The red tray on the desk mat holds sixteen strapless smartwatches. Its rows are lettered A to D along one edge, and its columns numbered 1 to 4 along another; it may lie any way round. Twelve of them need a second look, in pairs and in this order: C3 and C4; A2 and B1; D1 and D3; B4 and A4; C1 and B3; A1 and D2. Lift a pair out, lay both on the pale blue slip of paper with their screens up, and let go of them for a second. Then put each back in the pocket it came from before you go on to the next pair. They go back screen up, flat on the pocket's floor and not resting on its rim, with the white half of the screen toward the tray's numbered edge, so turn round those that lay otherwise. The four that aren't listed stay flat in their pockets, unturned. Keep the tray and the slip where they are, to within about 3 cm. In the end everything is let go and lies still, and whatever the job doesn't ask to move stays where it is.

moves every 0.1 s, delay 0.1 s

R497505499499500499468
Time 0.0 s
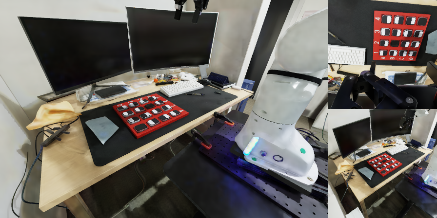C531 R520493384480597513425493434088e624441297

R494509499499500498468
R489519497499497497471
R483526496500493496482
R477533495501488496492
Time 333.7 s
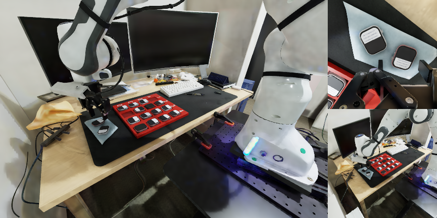C531 R430583365499600500406499534066e526451344

R490516498500519499500
R490514498500517499500
R491514497500516499500
R490513498500516500500
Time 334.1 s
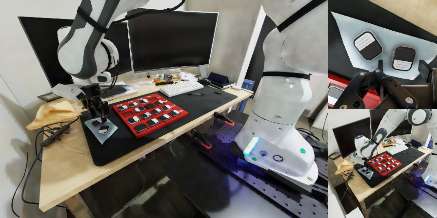C531 R429586365500600500412500548066e524453343

R491512498500514500500
R490512498500511500500
R490511498500507500500
R490510498500505500500
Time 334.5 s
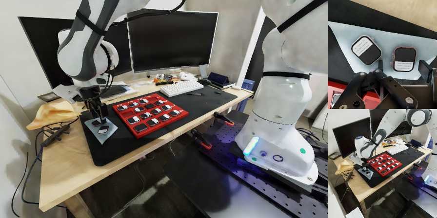C531 R429587365501600500418501557066e523454342

R490509498500504500500
R490508498500503500500
R490508498
R490508498
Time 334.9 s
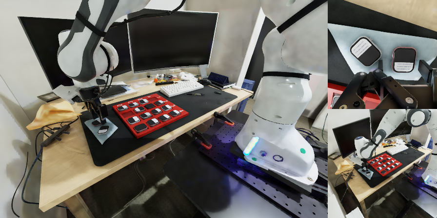C531 R429588365501600499419501559066e523455342

R492507498
R495506498
R497503499
hold
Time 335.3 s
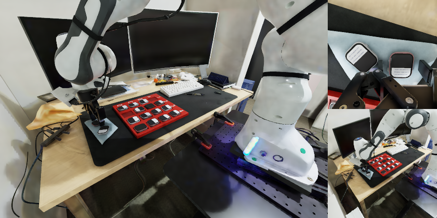C531 R427590364500600500420500560066e521457342

R501498501
R502497501
R503498500
R503498499
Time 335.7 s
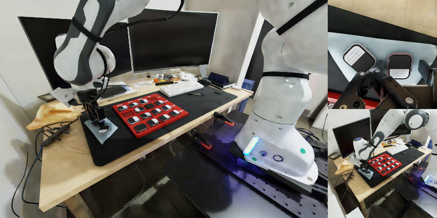C531 R426590365500600500420500560066e520457342

R503498499
R502498499
R502498499
R502498499
R502498499
R502498499
R502498499
R502498499
R502499499
R502500499
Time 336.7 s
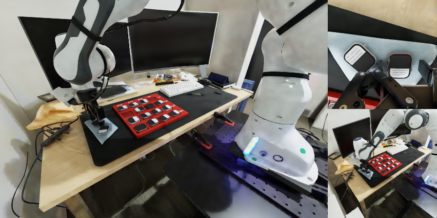C531 R426589365501600500420501560066e521457341

R502500499
hold
hold
hold
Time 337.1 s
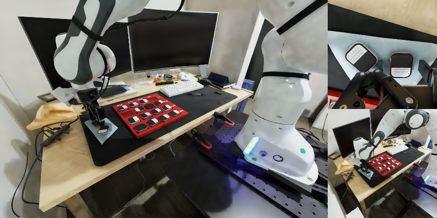C531 R427589364501600500420501561066e521457341

hold
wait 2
R499501501500500501462
R499501501500500501462
R499501501500500501465
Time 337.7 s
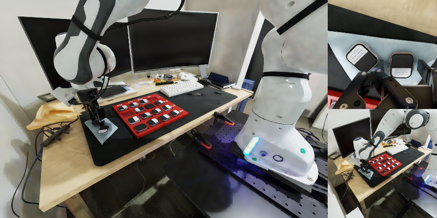C531 R427589364501600500420501560057e521457341

R499500501500500501476
R499500501500500501486
R499500501500500501487
R499500501500500501487
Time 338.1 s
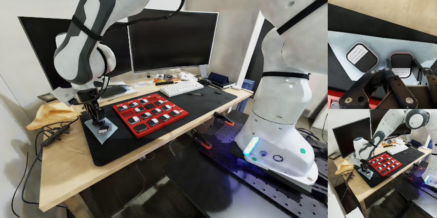C531 R427589364501600500420501560041e521457341

hold
hold
hold
hold
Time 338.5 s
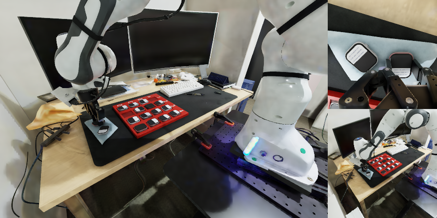C531 R427589364500600500420500561041e521456342

R499495500
R499489500
R504481504
R509475509500501499490
R520475519500502499490
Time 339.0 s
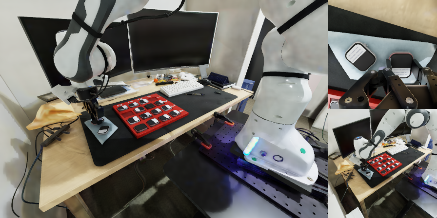C531 R426588365499600500421500561041e522456342

R529476527500503498490
R537481533500503497490
R540485536500503497490
R540488536500502498490
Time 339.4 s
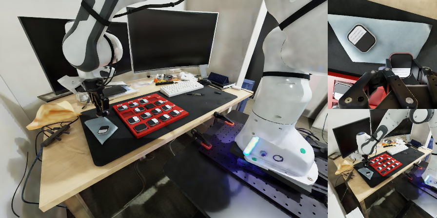C531 R431581371498600500423499563041e527450343

R539490535500503498490
R537492534
R535493534500503500490
R534495535
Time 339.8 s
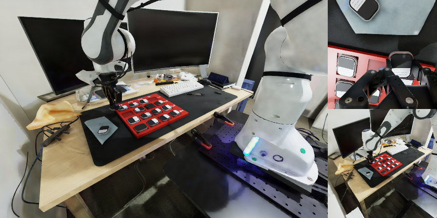C531 R444578383500600499425501566041e533445347

R534495535500503500490
R534496536500503500490
R534496536500503500490
R533497536500503500490
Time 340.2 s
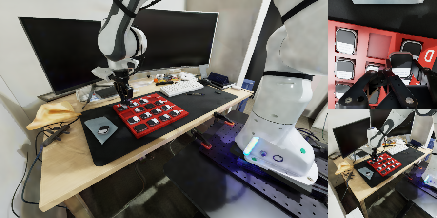C531 R453578392500600499427501568041e537442349

R533497536501503500490
R532498536501503500490
R532499535500503500490
R532500536500503501490
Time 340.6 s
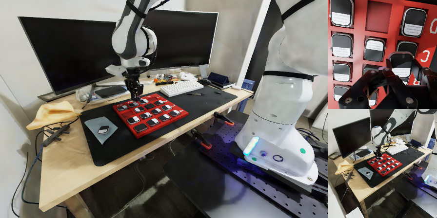C531 R465578403501600499430501571041e541440353

R531501536500503501490
R531502537501503501490
R529503534501503500490
R521502526
